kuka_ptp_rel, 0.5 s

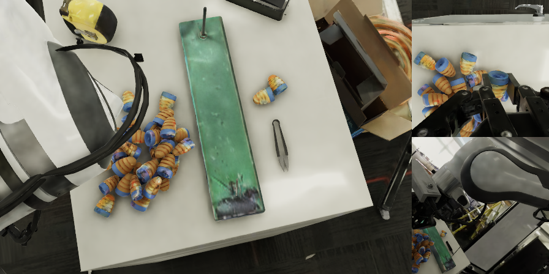R joints 28 37 -3 -84 0 122 107, 651 301 82, 2 -2 -100, 99 14 1, 25. Camera 462 148 700, 26 -2 -97, -8 -100 0

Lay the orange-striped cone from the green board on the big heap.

PTP_REL {A1 0.20, A2 2.64, A3 -0.33, A4 -1.81, A5 0.67, A6 4.26, A7 0.86}
GRIP(4.2)
